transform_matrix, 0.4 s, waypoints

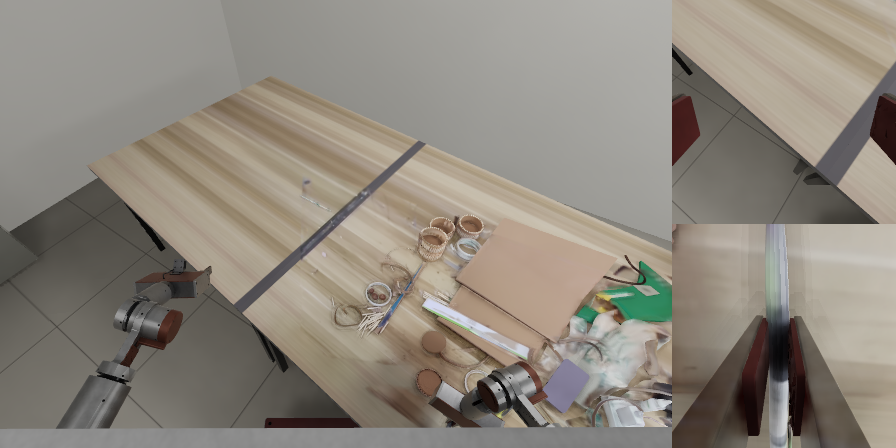R 211 -307 34, 0 0 -100, -58 -81 0, 8. L 557 421 241, 75 1 -66, 2 -100 1, 84. Base. Camera 65 1 1042, 64 0 -77, 0 -100 -1
right matrix: 0.815 -0.580 -0.003 0.211 -0.580 -0.815 -0.004 -0.307 0.000 0.004 -1.000 0.034; gripper: 0.008
left matrix: 0.663 0.018 0.748 0.557 0.017 -1.000 0.008 0.421 0.748 0.007 -0.663 0.241; gripper: 0.084
base: 0.000 0.000 0.000

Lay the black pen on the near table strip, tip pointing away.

right matrix: 0.814 -0.581 -0.002 0.211 -0.581 -0.814 -0.003 -0.310 0.001 0.004 -1.000 0.022; gripper: 0.000
left matrix: 0.660 0.017 0.751 0.558 0.017 -1.000 0.007 0.421 0.751 0.008 -0.660 0.240
base: 0.000 0.000 0.001
